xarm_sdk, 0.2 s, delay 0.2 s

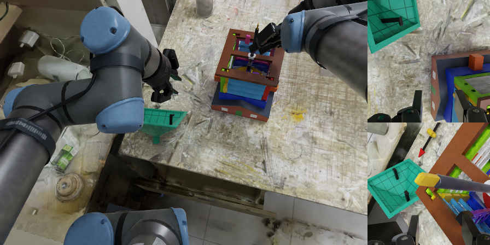R 575 -21 318, -14 68 -72, 51 -58 -64, 42. L 418 184 326, 29 -15 -94, 95 -6 30, 33. Camera 91 7 885, 36 21 -91, 23 -96 -13
right.set_servo_cartesian([574.8, -20.6, 317.9, -138.4, -15.3, 27.9])
right.set_gripper_position(409)
left.set_servo_cartesian([417.6, 183.9, 325.9, 162.2, 7.2, 83.8])
left.set_gripper_position(316)

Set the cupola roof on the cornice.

right.set_servo_cartesian([568.4, -15.1, 325.0, -133.1, -11.4, 20.1])
right.set_gripper_position(410)
left.set_servo_cartesian([408.8, 197.5, 310.1, 164.6, 6.4, 85.3])
left.set_gripper_position(318)
